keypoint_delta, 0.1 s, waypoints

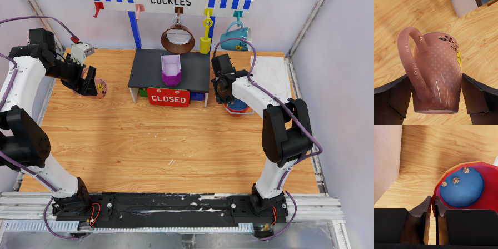R 162 779 512, 6 87 49, 98 -14 13, 5. L -351 682 501, 39 83 41, 82 -11 -56, 76. Camera 855, 1 89 46, 100 -2 0

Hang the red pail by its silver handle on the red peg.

R489477437490497505478499508 L528484521519457532568439536
